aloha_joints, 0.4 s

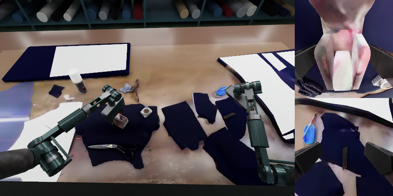R joints -73 80 95 -85 -23 81 56, 626 -557 141, 29 -54 -79, -89 -46 -1, 80. L joints -116 -96 131 -62 -13 86 -100, 568 207 44, 0 -1 -100, 88 -48 0, 80. Torso joints 259. Base. Head 0 52. Camera 111 1 844, 62 1 -79, 2 -100 0
[-2.023, -1.679, 2.293, -1.083, -0.222, 1.493, -1.753, 0.99, -1.275, 1.393, 1.665, -1.488, -0.396, 1.413, 0.969, 1.00, 0.259, 0.000, 0.000, 0.000, 0.009, 0.906]

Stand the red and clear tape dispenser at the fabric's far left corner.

[-2.026, -1.672, 2.309, -1.046, -0.232, 1.459, -1.759, 1.00, -1.275, 1.393, 1.665, -1.488, -0.396, 1.413, 0.969, 0.99, 0.259, 0.000, 0.000, -0.001, 0.008, 0.906]
